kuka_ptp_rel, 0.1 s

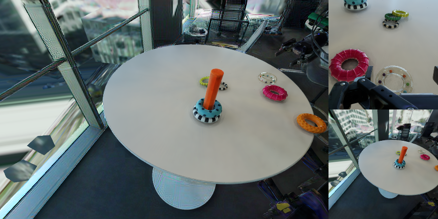R joints -40 57 -4 -67 53 86 46, 609 -282 104, 23 83 -50, 97 -26 1, 88. Camera 274 510 465, 62 -33 -71, -48 -88 0

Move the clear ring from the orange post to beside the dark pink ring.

PTP_REL {A1 0.00, A2 -0.02, A3 0.02, A4 -0.05, A5 0.03, A6 0.06, A7 -0.04}
